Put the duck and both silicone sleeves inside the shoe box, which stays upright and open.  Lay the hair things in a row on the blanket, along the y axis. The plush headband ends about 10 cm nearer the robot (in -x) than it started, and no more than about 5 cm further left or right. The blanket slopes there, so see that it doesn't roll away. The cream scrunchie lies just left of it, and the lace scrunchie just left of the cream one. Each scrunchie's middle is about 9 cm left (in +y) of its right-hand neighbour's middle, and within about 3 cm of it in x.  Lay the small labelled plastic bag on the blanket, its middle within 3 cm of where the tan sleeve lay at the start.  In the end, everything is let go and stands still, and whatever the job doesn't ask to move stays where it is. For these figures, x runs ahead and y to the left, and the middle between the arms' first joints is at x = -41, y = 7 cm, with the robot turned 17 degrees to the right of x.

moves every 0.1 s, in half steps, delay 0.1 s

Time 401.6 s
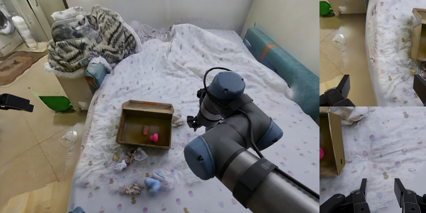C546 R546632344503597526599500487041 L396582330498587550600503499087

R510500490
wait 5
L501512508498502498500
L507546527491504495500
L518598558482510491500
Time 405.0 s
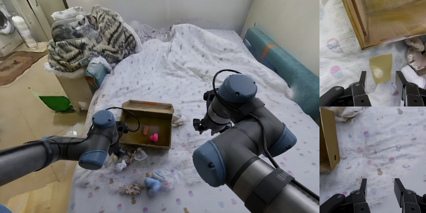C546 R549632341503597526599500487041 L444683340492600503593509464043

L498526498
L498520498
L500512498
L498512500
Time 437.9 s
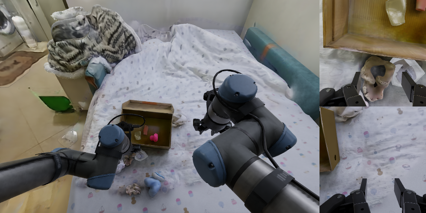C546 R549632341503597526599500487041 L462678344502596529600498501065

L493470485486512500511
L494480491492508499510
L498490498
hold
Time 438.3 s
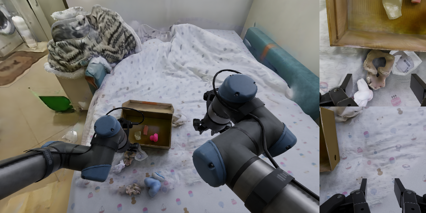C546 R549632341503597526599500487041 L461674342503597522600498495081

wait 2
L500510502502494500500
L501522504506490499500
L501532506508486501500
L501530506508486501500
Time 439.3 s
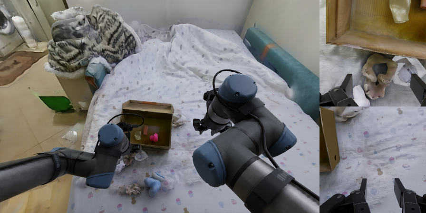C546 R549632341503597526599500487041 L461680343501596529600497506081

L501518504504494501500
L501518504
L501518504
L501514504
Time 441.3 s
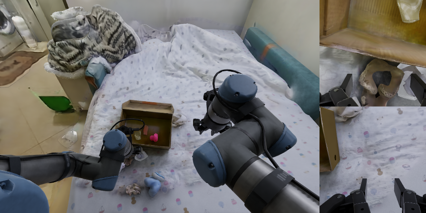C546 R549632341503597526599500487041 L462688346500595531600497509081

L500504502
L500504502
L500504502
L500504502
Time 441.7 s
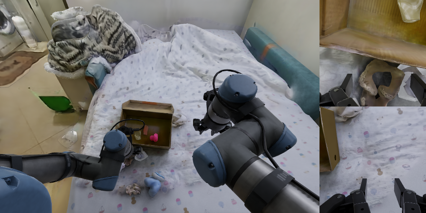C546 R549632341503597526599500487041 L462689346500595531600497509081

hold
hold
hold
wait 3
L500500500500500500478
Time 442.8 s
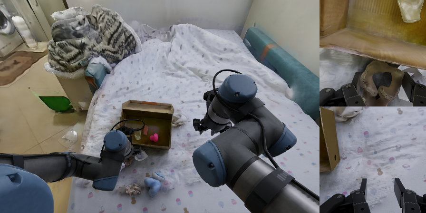C546 R549632341503597526599500487041 L462689346500595531600497509060

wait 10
L500496500
L502492502
L504490501
L504488501
L504490499
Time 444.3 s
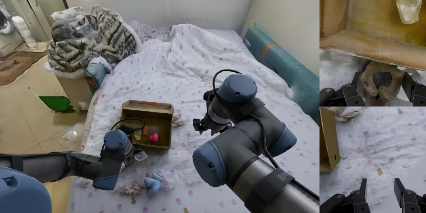C546 R549632341503597526599500487041 L462688346500595530600497509060

L504488499
L504492499
L502494500
hold
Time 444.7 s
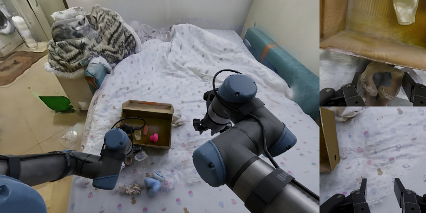C546 R549632341503597526599500487041 L463687346500595530600497509060

hold
L502488500
L504478497
L505468495
L505468493
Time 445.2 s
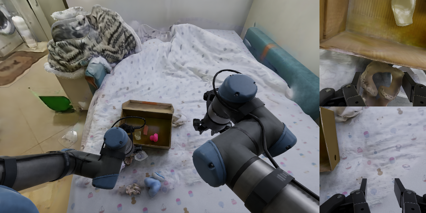C546 R549632341503597526599500487041 L463684346500595530600497509060

L505468491
L503468491
L503468491
L503468491
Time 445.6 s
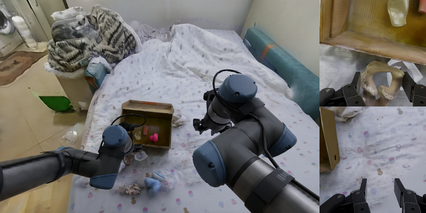C546 R549632341503597526599500487041 L464679344500595530600497509060

L503468491
L503468491
L503468491
L503470491
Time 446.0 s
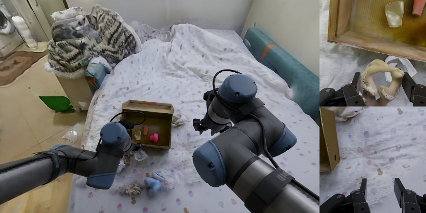C546 R549632341503597526599500487041 L464673343500595530600497509060

L501480494
L500490498
hold
hold
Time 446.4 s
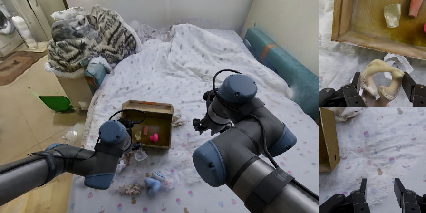C546 R549632341503597526599500487041 L464670342500595531600497509060

hold
L496498489500496498500
L488494453498486498500
L475494405493470497500
L464496362491456497500
L456502341491448495500
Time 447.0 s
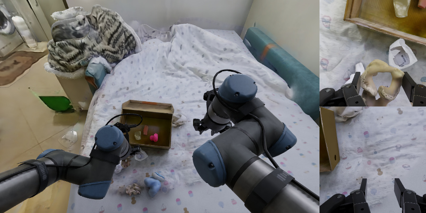C546 R549632341503597526599500487041 L462669332497596528598497521060

L453512336491446497500
L453520348493450497500
L460524375494458499500
L471518418496474501500
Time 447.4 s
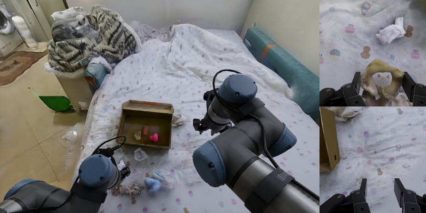C546 R549632341503597526599500487041 L453671304491597522586496551060

L487510462498488500500
L496504489
hold
hold
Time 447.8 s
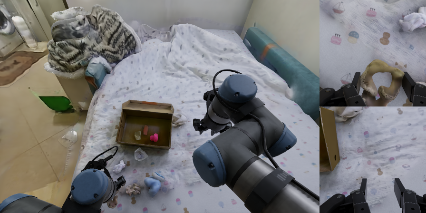C546 R549632341503597526599500487041 L451672296489597520581497558060

hold
L498514500
L497524505
L497532505
L497530507
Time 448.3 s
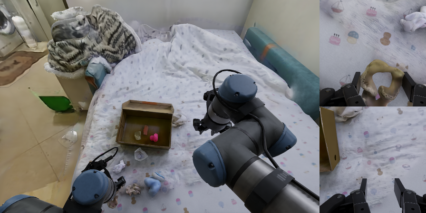C546 R549632341503597526599500487041 L450675297489597520581497558060

L498520502
L496518503
L498518502
L496520503
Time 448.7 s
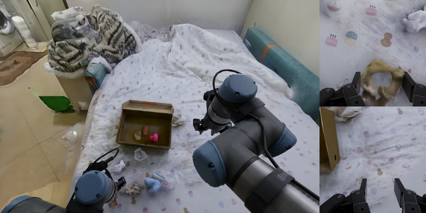C546 R549632341503597526599500487041 L450679298489597520581497558060

L498514502
L498510502
L500512502
L498512500
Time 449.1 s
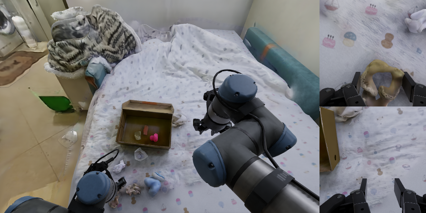C546 R549632341503597526599500487041 L450681298489597520581497558060

L498508500500500500519
L498504500500500500519
L500502500500500500517
L500502500500500500506
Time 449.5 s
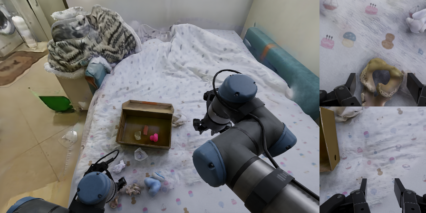C546 R549632341503597526599500487041 L450682298489597520581497558076

L500500500
hold
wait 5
L502490498
L503480495
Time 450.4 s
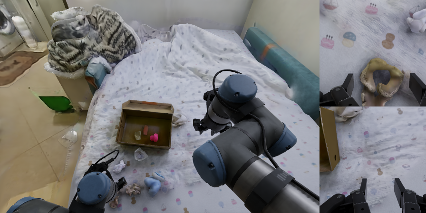C546 R549632341503597526599500487041 L449682298489597520581497558079

L503472495
L503472495
L503472495
L504470497
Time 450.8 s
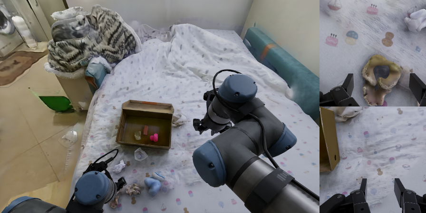C546 R549632341503597526599500487041 L450678297489597520581497558079

L502480500
L502490502
L500500500
hold
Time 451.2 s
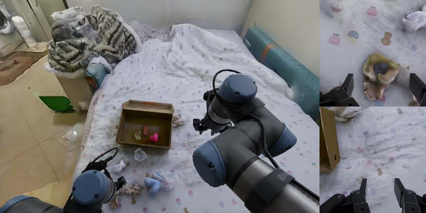C546 R549632341503597526599500487041 L450675296490597520581497558079

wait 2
L506496513500504500500
L522492547504516501500
L547486595508532501500
L570490634513548502500
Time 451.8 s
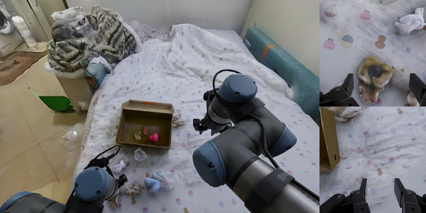C546 R549632341503597526599500487041 L453674301490597522585496553079

L586498657513556504500
L595514660515558505500
L593526646515552505500
L577532616513544506500
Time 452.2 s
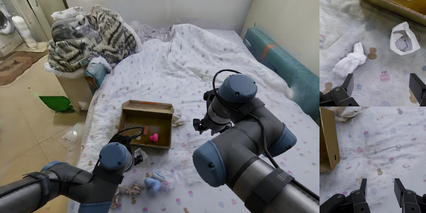C546 R549632341503597526599500487041 L467675329497595533597495522079

L552524574509528505500
L524512534504514501500
L508504509
hold
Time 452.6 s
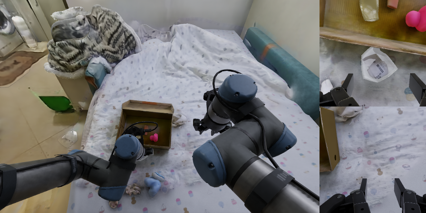C546 R549632341503597526599500487041 L476678341501593538600497506079

hold
hold
L500512502498498500500
L501520506
L502526510
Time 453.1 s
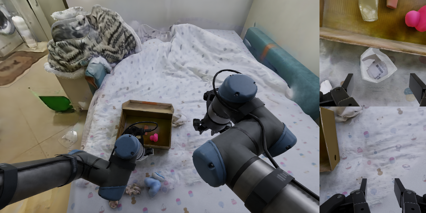C546 R549632341503597526599500487041 L476679341501593537600497506079

L502522512502498500500
L502516510
L499516508
L501516506
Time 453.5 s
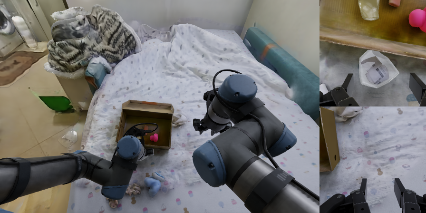C546 R549632341503597526599500487041 L476683343501593538600496507079

L501518508
L501510506
L501508506
L499508506
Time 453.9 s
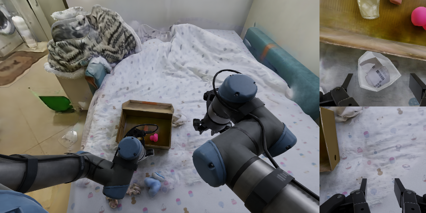C546 R549632341503597526599500487041 L476686344501593538600496507079

L501512508
L501510508
L501508506
L501508504
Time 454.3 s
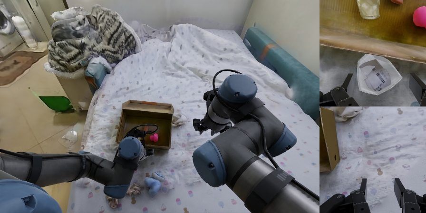C546 R549632341503597526599500487041 L476688345501593538600496507079

L501508504
L501508504
L501506504
L501506504
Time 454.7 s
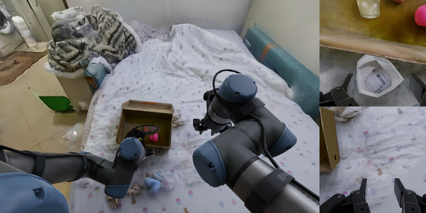C546 R549632341503597526599500487041 L476689345501593538600496507079

L501504504
L501504504
L501502504
L501504504
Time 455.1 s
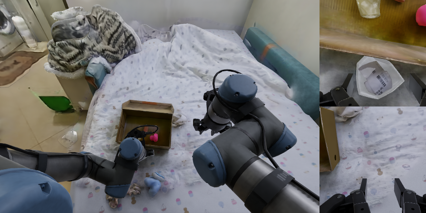C546 R549632341503597526599500487041 L476690345501593538600496507079

L501504504
L501504504
L501504504
L501504504
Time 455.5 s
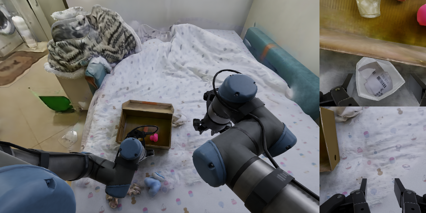C546 R549632341503597526599500487041 L476691346501593538600496507079

L501504504
L501504504
L501504504
L501502504
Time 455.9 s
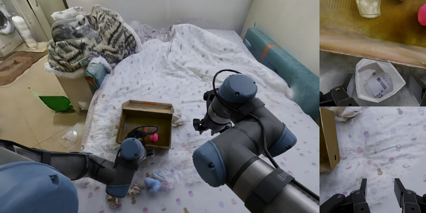C546 R549632341503597526599500487041 L476692346501593538600496507079

hold
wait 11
L500502500500500500493
L500500500500500500493
L500500500500500500494
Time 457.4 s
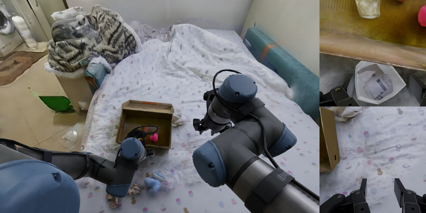C546 R549632341503597526599500487041 L476692347501593538600496507075

hold
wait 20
L500498500
hold
L500496500
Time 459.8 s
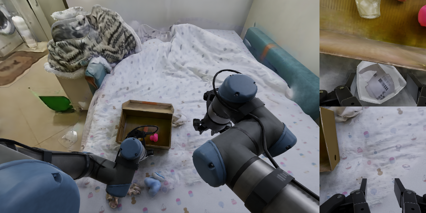C546 R549632341503597526599500487041 L476692347501593538600496507072

L500496498
L500494498
L499492496
L501494494
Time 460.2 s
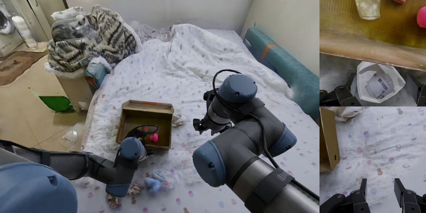C546 R549632341503597526599500487041 L476691347501593538600496507072

L501496494
L501500496
hold
hold
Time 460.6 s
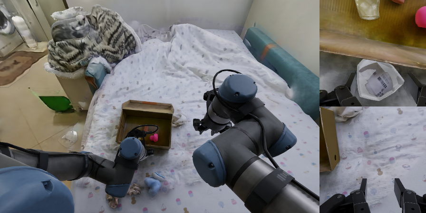C546 R549632341503597526599500487041 L477690346501593538600496507072

L500502498500500500508
L500504500500500500508
L500504500500500500507
L500506502
L500506502
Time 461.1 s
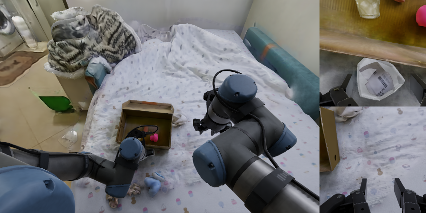C546 R549632341503597526599500487041 L476691346501593538600496507080

L500506502
L501506504
L501506504
L501506504
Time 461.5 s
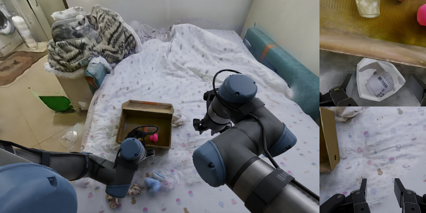C546 R549632341503597526599500487041 L477691346501593538600496507080

L501504504
hold
L500500502500500500485
L500500502500500500485
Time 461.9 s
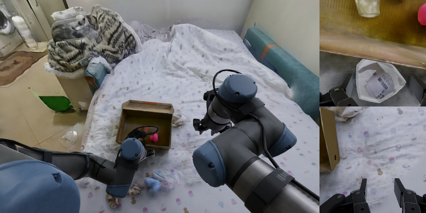C546 R549632341503597526599500487041 L477692346501593538600496507080

L500500502500500500486
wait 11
L500496498
L499492496
L499488494
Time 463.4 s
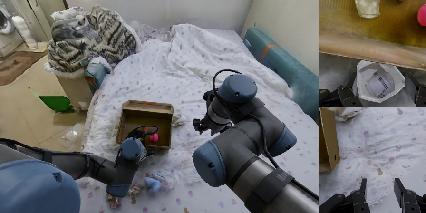C546 R549632341503597526599500487041 L477692346501593538600496507068

L499486494
L499490496
L502496498
hold
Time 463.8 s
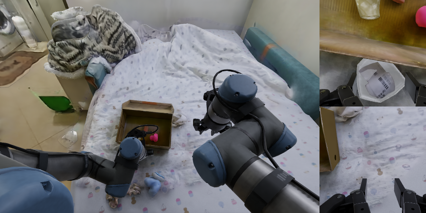C546 R549632341503597526599500487041 L476690346501593538600496507068

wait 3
L499490494
L498480490
L500470488
L500470488
L500472488
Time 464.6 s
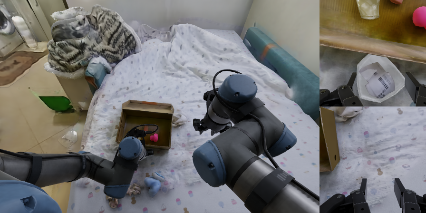C546 R549632341503597526599500487041 L477687344501593538600496507068

L500472488
L500472488
L500470488
L498472488
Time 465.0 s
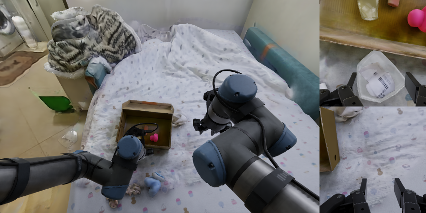C546 R549632341503597526599500487041 L477682342501593538600496507068

L500472488
L500472488
L500472488
L500472488
